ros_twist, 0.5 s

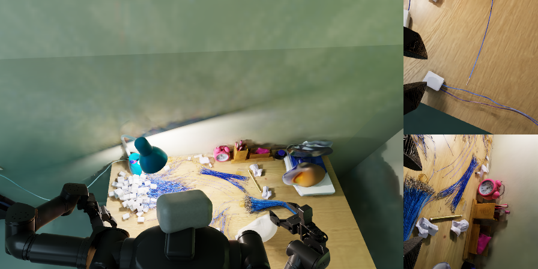R 271 -437 221, 74 34 -58, 40 -92 -2, 92. L 174 398 56, -29 -18 -94, -53 85 -1, 33. Camera -106 -42 1388, 56 -1 -83, 1 -100 3

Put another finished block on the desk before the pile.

right_twist: {linear: {x: 0.000, y: 0.000, z: 0.000}, angular: {x: 0.00, y: 0.00, z: 0.00}}
right_gripper: {position: 0.092}
left_twist: {linear: {x: 0.039, y: -0.020, z: 0.007}, angular: {x: 0.00, y: -0.01, z: 0.70}}
left_gripper: {position: 0.034}
